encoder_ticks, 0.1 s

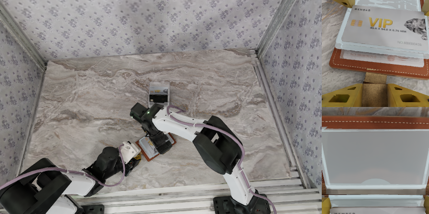R joints 48 123 90 -57 1 107, 272 -5 27, 1 0 -100, -85 -53 0, 84. L joints -42 90 9 44 8 5, 219 84 15, 50 -62 -61, -78 -63 0, 20. Camera -40 -20 913, 47 -1 -88, -6 -100 -2
2592,3450,3077,1400,2055,3262,84,1567,3077,2154,2547,2142,2110,20

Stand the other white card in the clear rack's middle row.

2606,3478,3095,1401,2043,3276,78,1567,3077,2154,2547,2142,2110,17
